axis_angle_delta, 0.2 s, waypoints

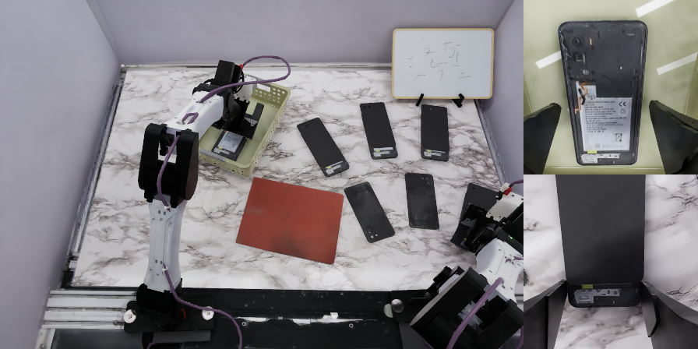R 149 -436 21, 54 -29 -79, -46 -89 0, 75. L 502 153 34, 42 -20 -88, -42 -91 0, 91. Camera -155 76 940, 49 0 -87, -3 -100 -2

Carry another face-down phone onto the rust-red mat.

right position: 0.0 0.0 0.0; rotation: -0.97 -0.23 -0.07 0.1; gripper: 6.1
left position: 0.0 0.0 0.0; gripper: 9.2
